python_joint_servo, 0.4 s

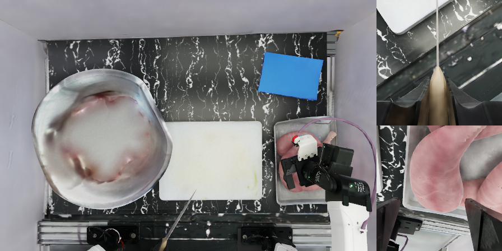R joints -13 97 75 -66 -4 -30, 276 -378 99, 5 4 -100, 31 -95 -2, 88. L joints -111 64 42 -56 -49 -71, 26 91 107, 65 -42 -64, -54 -84 0, 20. Camera 455 0 852, -2 1 -100, 0 -100 -1
right.servo_j([-0.231, 1.688, 1.305, -1.155, -0.067, -0.529])
right.gripper.move(0.088)
left.servo_j([-1.944, 1.121, 0.736, -0.974, -0.857, -1.246])
left.gripper.move(0.020)

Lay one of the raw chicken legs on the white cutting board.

right.servo_j([-0.221, 1.716, 1.213, -1.021, -0.061, -0.527])
left.servo_j([-1.944, 1.121, 0.734, -0.970, -0.857, -1.245])
left.gripper.move(0.000)
